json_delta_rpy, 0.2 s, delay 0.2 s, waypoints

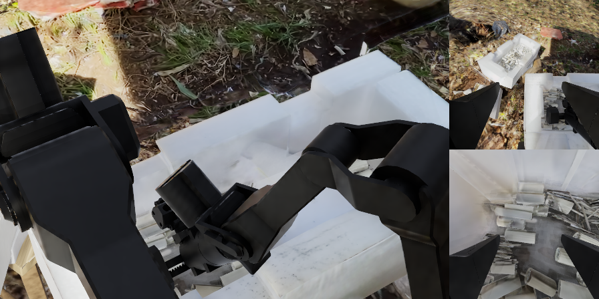R 377 -13 37, 55 15 -82, 9 -99 -12, 84. L 350 154 364, 77 1 -64, 2 -100 1, 86. Camera -127 209 850, 59 -35 -73, -51 -86 0

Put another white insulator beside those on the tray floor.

{"right": {"position": {"x": 9.9, "y": 2.2, "z": -14.5}, "rotation": {"roll": 0.7, "pitch": 0.2, "yaw": 0.3}}, "left": {"position": {"x": -0.1, "y": 0.0, "z": -0.1}, "rotation": {"roll": 0.1, "pitch": 0.0, "yaw": 0.0}}}
